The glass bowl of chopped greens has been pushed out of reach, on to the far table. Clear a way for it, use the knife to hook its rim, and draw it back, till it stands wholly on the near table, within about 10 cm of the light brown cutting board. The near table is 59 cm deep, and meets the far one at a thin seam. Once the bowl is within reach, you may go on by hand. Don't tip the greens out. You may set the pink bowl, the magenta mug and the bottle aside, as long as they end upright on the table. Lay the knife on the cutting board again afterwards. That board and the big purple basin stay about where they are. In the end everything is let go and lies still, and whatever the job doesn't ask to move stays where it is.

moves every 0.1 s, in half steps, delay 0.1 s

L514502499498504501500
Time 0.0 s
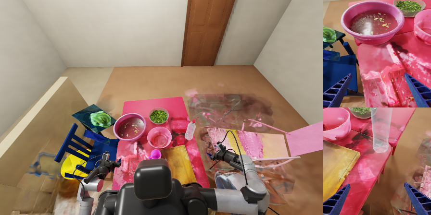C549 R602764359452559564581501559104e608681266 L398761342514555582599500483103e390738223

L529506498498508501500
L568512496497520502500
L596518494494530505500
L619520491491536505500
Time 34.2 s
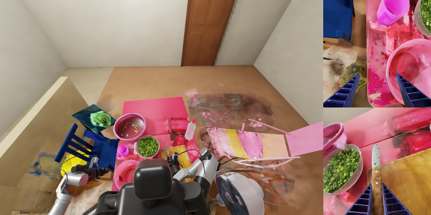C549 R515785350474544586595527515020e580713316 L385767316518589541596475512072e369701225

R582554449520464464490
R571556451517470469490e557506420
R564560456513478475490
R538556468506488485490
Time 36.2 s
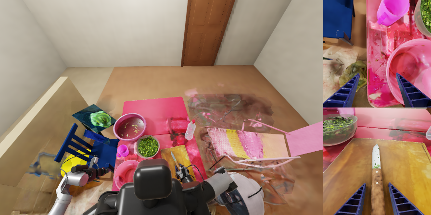C549 R532803338463539584592501540045e596720293 L385767316518589541596475512072e369701225

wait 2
R500484500
R502468499
R517442499500500500510
R534422499500500500510e549422455
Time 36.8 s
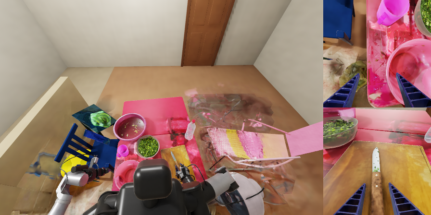C549 R533796338463539584592500540049e599714291 L385767316518589541596475512072e369701225

R547418499500500500519e552408443
R553426497498500501514
R539448498500500500513
R524468499500500500506
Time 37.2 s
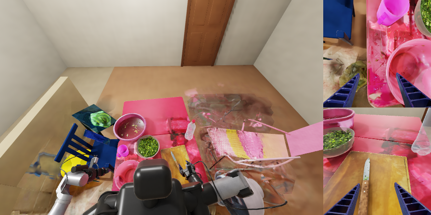C549 R543782338463539585592499540069e606699284 L385767316518589541596475512072e369701225

R508486497
R502496499e503494488
Re503502490
hold
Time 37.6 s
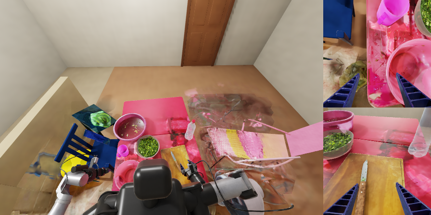C549 R544780338463539584591500540072e607695283 L385767316518589541596475512072e369701225

hold
hold
hold
hold
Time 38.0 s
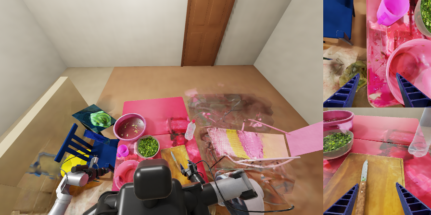C549 R544780338463539584591500540072e607695282 L385767316518589541596475512072e369701225

hold
hold
hold
hold
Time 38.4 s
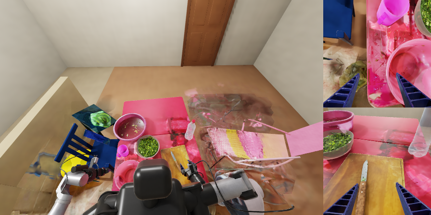C549 R544780338463539584591500540072e607695282 L385767316518589541596475512072e369701225

hold
hold
hold
hold
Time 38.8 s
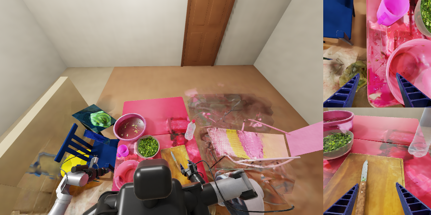C549 R544780338463539584591500540072e607695282 L385767316518589541596475512072e369701225

hold
hold
hold
hold
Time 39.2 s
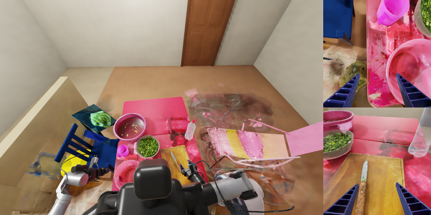C549 R544780338463539584591500540072e607695282 L385767316518589541596475512072e369701225

done
